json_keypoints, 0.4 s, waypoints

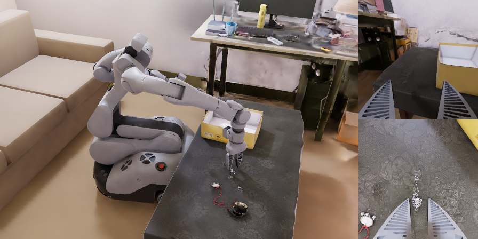R 543 -298 29, 1 1 -100, 81 59 1, 43. L 331 264 100, 93 1 -38, 1 -100 0, 119. Base. Camera 438 -1635 1221, -11 82 -56, 99 13 0
{"right": {"points": [542.0, -299.6, 148.7, 517.5, -317.1, 28.4, 568.6, -279.8, 29.2]}, "left": {"points": [219.4, 263.1, 145.2, 331.1, 194.5, 100.0, 330.0, 333.5, 100.1]}, "base": [0.0, 0.0, 0.000]}

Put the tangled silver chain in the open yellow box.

{"right": {"points": [540.7, -302.1, 137.7, 515.4, -321.2, 17.6, 567.5, -283.2, 17.9]}, "left": {"points": [219.4, 263.1, 145.1, 331.2, 194.5, 99.8, 330.0, 333.6, 99.9]}, "base": [0.0, 0.0, 0.001]}
